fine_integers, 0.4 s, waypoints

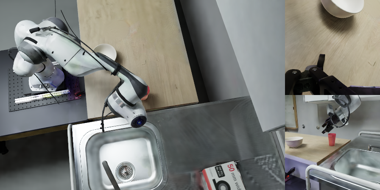R 450 -220 152, -8 77 -63, 74 47 48, 82. Camera 456 -682 1342, 6 30 -95, 98 -19 0
44989,-21980,15240,-9836,-23171,-10398,8216

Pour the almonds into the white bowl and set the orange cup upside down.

48921,-28624,14365,-12173,-18929,-11320,8773
